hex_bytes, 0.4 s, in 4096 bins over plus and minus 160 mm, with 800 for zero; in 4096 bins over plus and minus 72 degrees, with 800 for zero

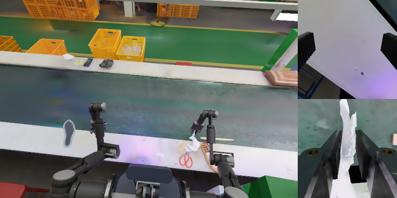R 445 1256 643, 1 100 1, 98 -1 -19, 17. L -374 1122 577, -4 100 -3, 80 5 60, 75. Camera 1301, 2 77 64, 100 -2 0

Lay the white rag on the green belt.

9F074B57780A854809FFF800800800800800800000
